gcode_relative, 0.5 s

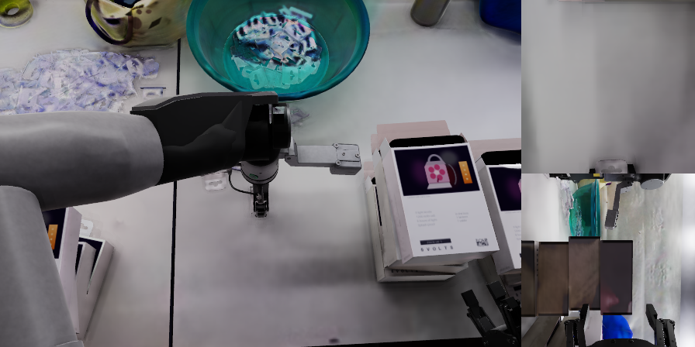R 195 -213 173, 95 30 0, 0 -1 100, 70. L 405 76 13, 0 0 -100, -100 -1 0, 39. Camera 124 95 803, 38 -3 -92, -5 -100 1

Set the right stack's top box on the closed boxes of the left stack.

T2 G91 G1 X-0.3 Y-0.2 Z22.9 A0.0 B0.0 C0.0 S31.9
